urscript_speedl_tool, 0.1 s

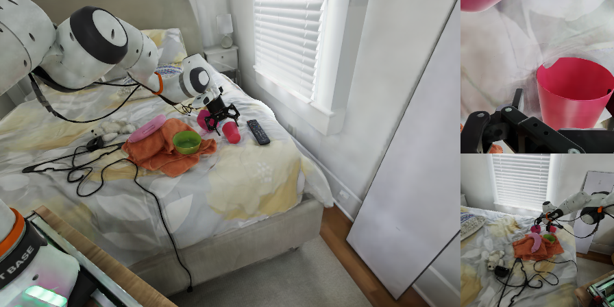R -53 511 885, 34 94 -5, 93 -33 16, 89. Camera 535, -5 58 81, 100 9 0

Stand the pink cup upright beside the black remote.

speedl(in_tool([0.001, 0.002, 0.009, -0.02, -0.01, -0.02]), a=5)
rq_move(0)
